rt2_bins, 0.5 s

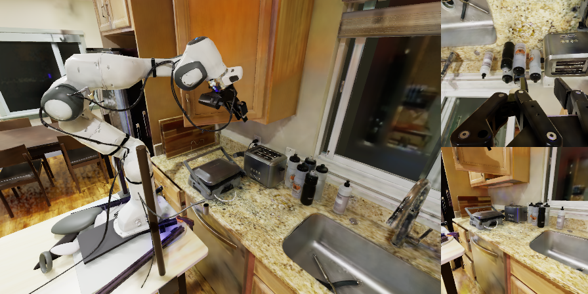R 376 -260 824, 52 -13 -84, 14 99 -6, 36. Camera -226 -831 1089, 58 69 -44, 76 -65 0

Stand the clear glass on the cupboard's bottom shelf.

0 142 94 97 123 122 77 148
